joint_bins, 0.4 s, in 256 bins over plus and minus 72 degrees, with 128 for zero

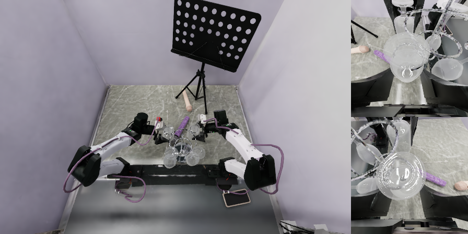R joints 13 63 38 -27 -65 -48, 196 -117 168, 5 93 -35, 100 -6 -1, 68. L joints -34 68 32 8 54 22, 182 36 171, 0 -96 -27, -100 0 1, 68. Camera -187 9 969, 53 -2 -85, -1 -100 2

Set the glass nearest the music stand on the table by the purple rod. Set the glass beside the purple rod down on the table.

119 137 136 119 125 117 82 141 126 130 114 138 139 85
